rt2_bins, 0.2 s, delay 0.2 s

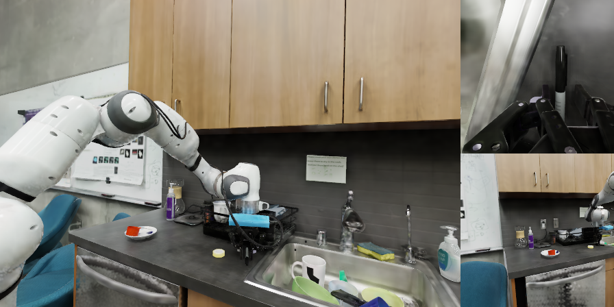R 629 -250 139, 1 0 -100, -31 95 0, 31. Camera -162 -544 517, 91 42 0, 42 -91 2

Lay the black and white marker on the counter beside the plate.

0 128 128 128 128 128 128 254
